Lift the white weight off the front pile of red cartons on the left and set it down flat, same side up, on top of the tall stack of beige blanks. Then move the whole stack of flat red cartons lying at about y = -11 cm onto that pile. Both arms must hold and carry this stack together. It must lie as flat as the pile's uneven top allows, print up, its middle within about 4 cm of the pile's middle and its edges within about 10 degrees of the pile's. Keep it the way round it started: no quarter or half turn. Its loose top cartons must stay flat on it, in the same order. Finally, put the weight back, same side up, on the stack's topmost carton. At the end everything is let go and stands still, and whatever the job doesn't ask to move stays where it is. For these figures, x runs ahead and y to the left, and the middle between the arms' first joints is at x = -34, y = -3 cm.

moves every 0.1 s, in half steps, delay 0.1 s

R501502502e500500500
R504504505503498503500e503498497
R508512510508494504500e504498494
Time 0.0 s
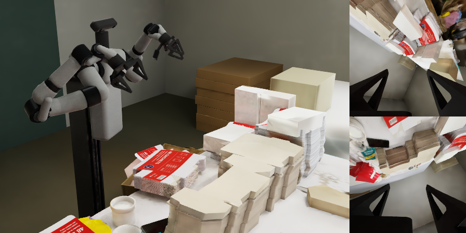C520 R467600617571566474560465572089e368623615 L510597737572564472497544590089e433624801

R509518514511492507500e506498494
R511522519513488508500e509496490
R514526527517486511500e511494488
R515530531521484512500e514492485
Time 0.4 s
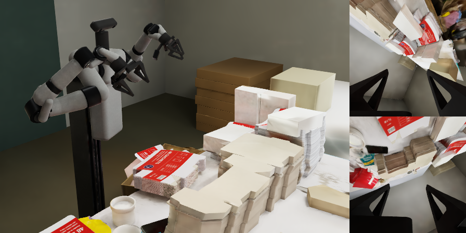C520 R469605619568572485558460571089e369623613 L510597737572564472497544590089e433624801

R516532534524482513500e516492484
R516532539527482516500e517492481
R513532544529480517500e519490481
R510534547532480518500e519490481
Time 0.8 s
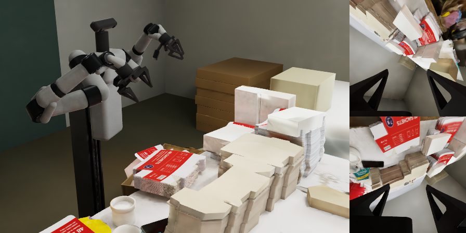C520 R472613627560580509554452570089e372622610 L510597737572564472497544590089e433624801

R508534548535480520500e519492481
R507532550537480521500e520490480
R504530554540480524500e522490479
R498526554543480525500e522490479
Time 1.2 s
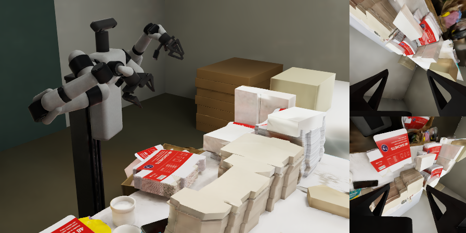C520 R473620636546582535552443563089e375621607 L510597737572564472497544590089e433624801

R495522553544482527500e522488479
R493518553546482528500e523488481
R493516551547484532500e525488481
R491512548548486534500e525488481
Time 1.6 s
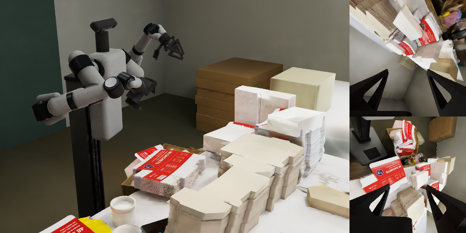C520 R471627649520568570559434547089e379620604 L510597737572564472497544590089e433624801

R490506544549488536500e524488483
R489504540549490538500e522486484
R491502533548492538500e522486484
R493502528549494542500e523486486
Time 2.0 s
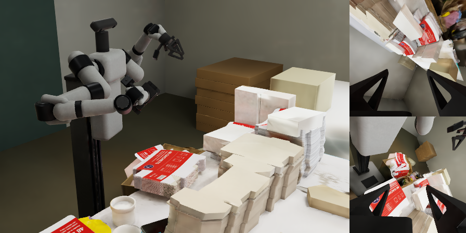C520 R469628657501544590571437530089e383618601 L510597737572564472497544590089e433624801

R495498523550496544500e523486486
R500498517548498545500e521484486
R504502511546502545500e519482489
R506504504545504548500e518482490
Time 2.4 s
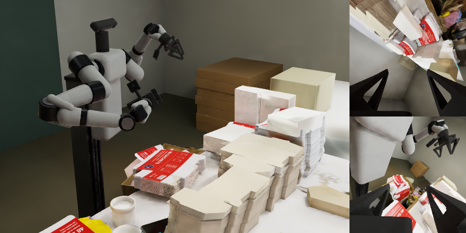C520 R467628663490506599589455511089e386617599 L510597737572564472497544590089e433624801

R508510499543506550500e516482490
R511516494541508551500e514480493
R511520490540510552500e513478493
R514526485538514552500e511476494
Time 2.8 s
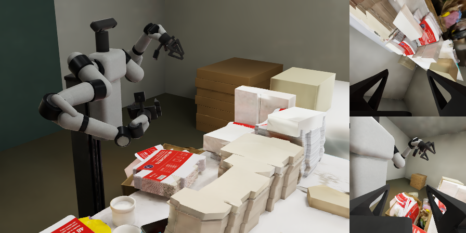C520 R469631663502466594600494496089e389613597 L510597737572564472497544590089e433624801

R511534483534516554500e509476495
R508542480532516554500e507476495
R507546476529518553500e506476498
R500554475529520553500e504476499
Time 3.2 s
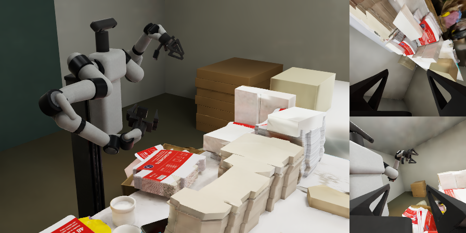C520 R470638660526450582595530488089e390610597 L510597737572564472497544590089e433624801

R493558473525520553500e504474499
R487562475523520553500e504472501
R482564473523522553500e503474501
R479562469517522549500e503472501
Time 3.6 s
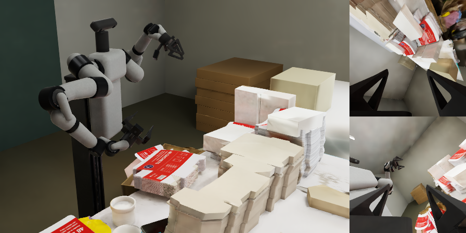C520 R468651655561451563571569486089e390605597 L510597737572564472497544590089e433624801

R467564473515522550500e503472501
R463562473515522548500e503470503
R456558473514522546500e503472503
R453554474511522543500e503472503
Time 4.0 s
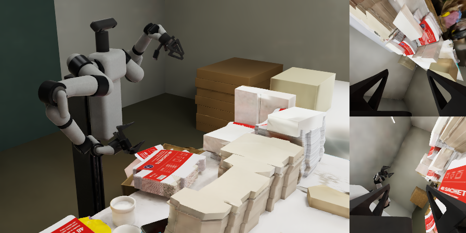C520 R460664651584469545540591488089e390600597 L510597737572564472497544590089e433624801

R451550477508520542500e503472503
R450544478507520538500e501474504
R448538480506518536500e501476504
R448536480505516532500e503476503
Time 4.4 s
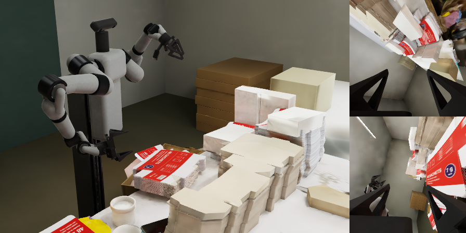C520 R451672648594489532515599491089e390596598 L510597737572564472497544590089e433624801

R451532481504514530500e503478503
R452526485503514527500e501480504
R455522486502512523500e501482504
R464518487500510519500e503484503
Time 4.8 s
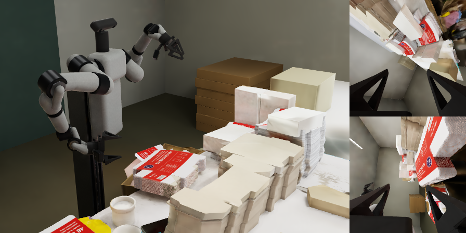C520 R441678646597507522494600496089e390593599 L510597737572564472497544590089e433624801

R470514487499508515500e503486503
R477510489500506513500e503488501
R486506490499502509500e503490501
R493502492e503492501
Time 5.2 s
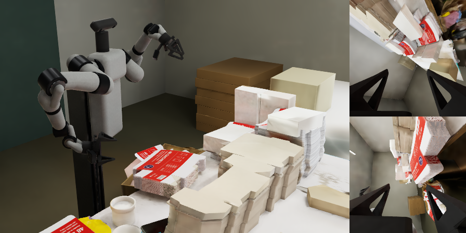C520 R436680645597516517484599498089e390591599 L510597737572564472497544590089e433624801

R495500493
R496500495
R496500495
R496500495
R499500496
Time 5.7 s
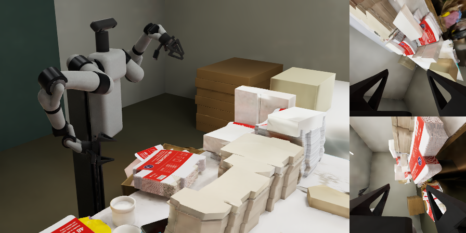C520 R436680645597517517483599497089e390591599 L510597737572564472497544590089e433624801

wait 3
L499500498498500501500e500500500
L500504494493502505500e500502500
L500508489487506511500e502504499
L500512481478510516500e504506501
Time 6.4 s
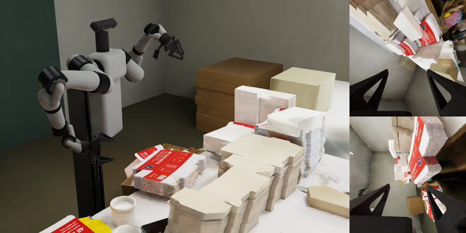C520 R436680645597517517483599497089e391590599 L510598737570565469497545589089e433624801

L500508477473512518500e504508499
L500506475466512523500e504510499
L501504472459514527500e506512498
L500500470454514531500e506514498
